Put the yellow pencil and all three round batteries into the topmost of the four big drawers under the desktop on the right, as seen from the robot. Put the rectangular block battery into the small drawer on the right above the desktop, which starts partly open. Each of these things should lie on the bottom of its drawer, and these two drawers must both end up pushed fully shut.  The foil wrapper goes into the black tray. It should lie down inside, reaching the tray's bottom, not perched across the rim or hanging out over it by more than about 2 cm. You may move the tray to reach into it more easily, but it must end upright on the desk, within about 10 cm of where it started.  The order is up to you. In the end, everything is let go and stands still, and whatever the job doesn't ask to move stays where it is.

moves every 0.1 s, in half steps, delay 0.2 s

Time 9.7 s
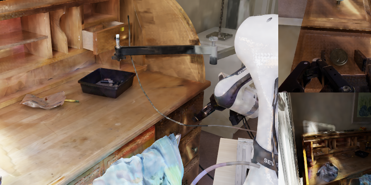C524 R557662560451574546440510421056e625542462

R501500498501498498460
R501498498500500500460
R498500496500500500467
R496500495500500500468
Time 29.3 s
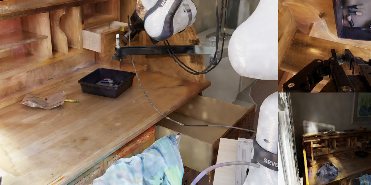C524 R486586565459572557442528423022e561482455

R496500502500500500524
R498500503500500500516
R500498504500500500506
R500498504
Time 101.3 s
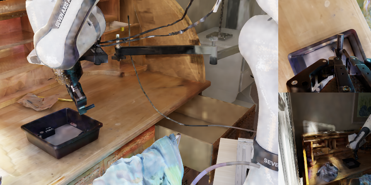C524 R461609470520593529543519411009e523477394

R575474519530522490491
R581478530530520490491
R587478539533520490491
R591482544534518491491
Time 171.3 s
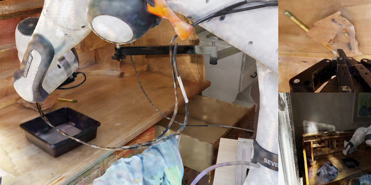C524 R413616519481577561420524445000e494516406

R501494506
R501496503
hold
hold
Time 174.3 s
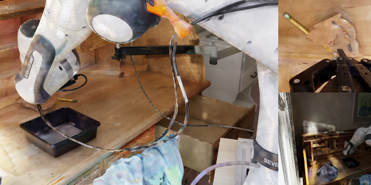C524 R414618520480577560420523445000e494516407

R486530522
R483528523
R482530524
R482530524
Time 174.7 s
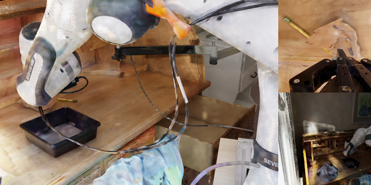C524 R415621520481577560420523445000e493518408

R482528524
R482528524
R483528523
R482528521
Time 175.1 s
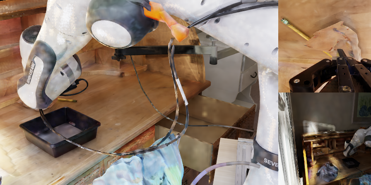C524 R414623521481577560420523445000e493519409

R482528521
R482528521
R484526521
R484524521
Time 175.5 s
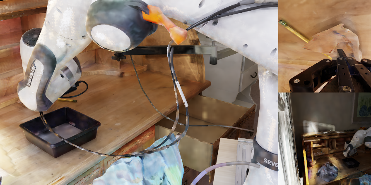C524 R414625522481577560420523445000e493521410

R485522519
R485520519
R484520518
R484520518
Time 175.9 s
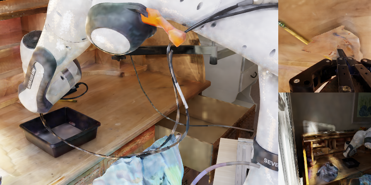C524 R414626523481577561420523445000e492522411

R485520516
R487520517
R488518516
R488516516
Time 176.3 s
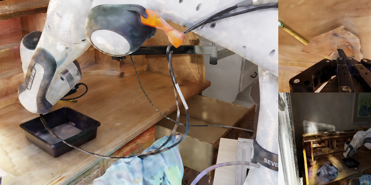C524 R413626523481577561420523445000e492523411

R486516515
R486516515
R489514514
R491512511
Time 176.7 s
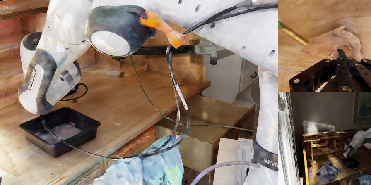C524 R413627523480577561420523445000e492524412

R493506507
hold
hold
R505502496
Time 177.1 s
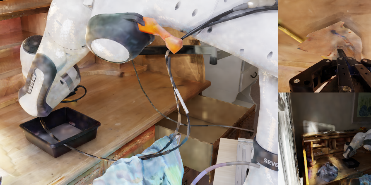C524 R411628525479576562420523445000e491527413

R505502496
R505502496
R505502496
R505502496
R505502496
R505502496
R505502496
R505502496
R505502496
R505502496
R505500496
R505500496
R505500496
R505500496
R512500489491508499500
R518502483484514499500
R527502469472522499500
R535504460465528499500
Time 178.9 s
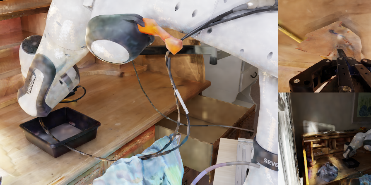C524 R412629525481577561418522447000e492526413

R537504453460532500500
R536504452460532500500
R528504456466526502500
R523504465472522503500
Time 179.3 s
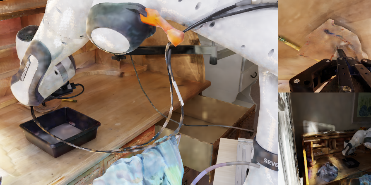C524 R417629519492587548410515458000e493521413

R518504471475518506500
R517504477478516505500
R515504481478516505500
R512504484483512504500
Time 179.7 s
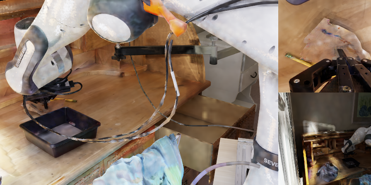C524 R420629515495591540407511465000e494517413

R511504486483512504500
R511504486483512504500
R510502488483512504500
R505502492488508504500
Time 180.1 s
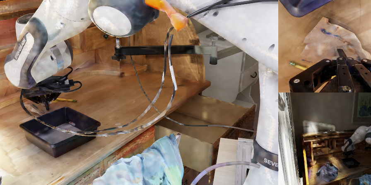C524 R422629513497594534405508470000e495515414

R502502497491504504500
R500502500495502504500
R499502502495502504500
R499502502495502504500
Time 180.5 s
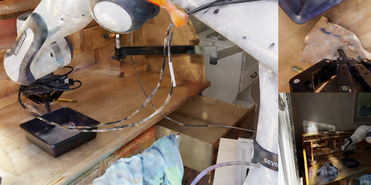C524 R423629512498595531404507472000e496514415

R497484498495498504500
R497466493497496505500
R493454493498486506500
R490444496500478507500
R482438505504466509514
R479436515508458514510
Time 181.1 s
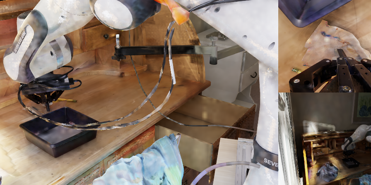C524 R422628509497596529405506470000e496512415

R476442523509452515520
R476450527511448516510
R474454533511446516523
R472456537512446519513
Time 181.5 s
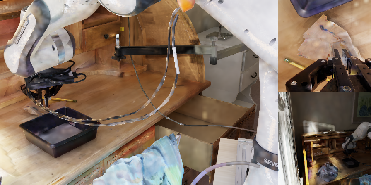C524 R420623509488595529413504451022e499507417

R471458538512446519525
R471458538512448519516
R471460541514448519526
R471460541514450519518
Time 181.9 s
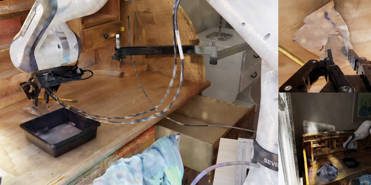C524 R416622510475593526428500430043e503504424

R478462538514462516510
R480466539514468516514
R480468539515470514513
R480470539513476513513
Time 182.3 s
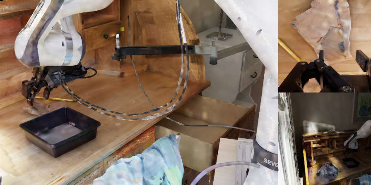C524 R413622511464591521446498416064e507503433

R483474541513480513520
R484478544511484512513
R484480544512488510511
R487478546512492510500
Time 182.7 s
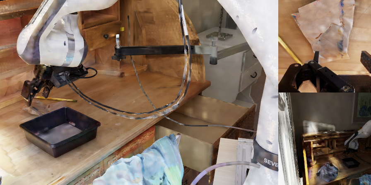C524 R412623511460590518454498411086e509503437

R487478546512496510500e510508525
R487478546512498508500
R490478546512500508500
R492480547512500508500
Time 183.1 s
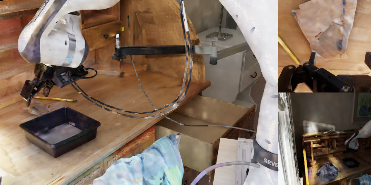C524 R411623511458589517457497410088e510503439

R492480547512500508500
R493484541510498504500
R495490530506498502500
R495496516
